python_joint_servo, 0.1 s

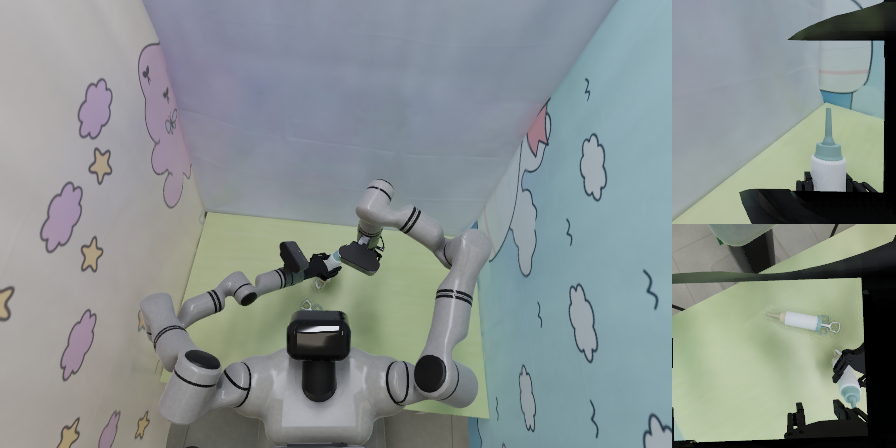R joints 81 77 -119 -77 -90 -105 90, 342 -118 282, -1 0 -100, 49 87 0, 43. L joints -35 -92 145 85 -64 -8 13, 394 -35 139, 44 -75 -49, -86 -51 2, 42. Camera -95 -13 1316, 47 -2 -88, -1 -100 2
right.servo_j([1.415, 1.339, -2.076, -1.336, -1.567, -1.834, 1.573])
right.gripper.move(0.043)
left.servo_j([-0.605, -1.610, 2.530, 1.490, -1.117, -0.136, 0.224])
left.gripper.move(0.042)

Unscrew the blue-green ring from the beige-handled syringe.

right.servo_j([1.464, 1.378, -2.090, -1.254, -1.582, -1.828, 1.386])
right.gripper.move(0.042)
left.servo_j([-0.660, -1.621, 2.776, 1.372, -1.149, 0.280, 0.182])
left.gripper.move(0.000)
